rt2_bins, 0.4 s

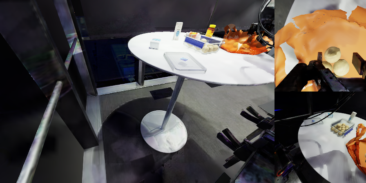R 511 -478 63, -3 1 -100, 36 93 0, 57. Camera 300 522 226, 63 -44 -64, -54 -84 4

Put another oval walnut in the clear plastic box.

0 128 128 116 127 128 128 89
